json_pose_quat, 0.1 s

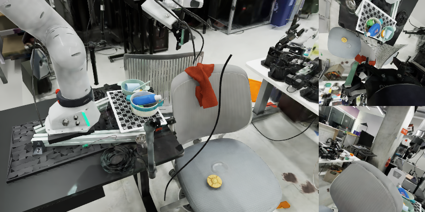R 380 -16 479, 1 27 -96, -41 88 24, 89. Camera 46 -797 849, 27 73 -63, 94 -35 0
{"arm": {"position": [0.380, -0.016, 0.479], "rotation": [0.033, -0.205, 0.969, 0.132], "gripper": 0.089}}

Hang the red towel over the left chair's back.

{"arm": {"position": [0.469, -0.040, 0.439], "rotation": [0.073, -0.369, 0.914, 0.152]}}
